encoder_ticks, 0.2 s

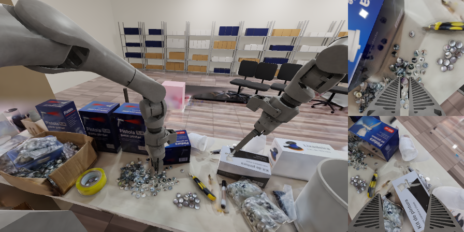R joints 3 -82 -80 -119 80 -76 14, 246 -292 223, 26 22 -94, 64 -77 0, 119. L joints -25 16 136 -90 -114 53 0, 217 97 71, -1 1 -100, -85 -53 0, 19. Base. Camera -229 25 635, 86 -1 -51, 0 -100 1
2086,1110,1136,696,2959,1182,2209,119,1762,2227,3591,1028,754,2655,2043,19,0,0,2048

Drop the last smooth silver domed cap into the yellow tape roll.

2086,1110,1136,696,2959,1182,2209,119,1751,2256,3604,999,781,2644,2033,15,0,0,2048
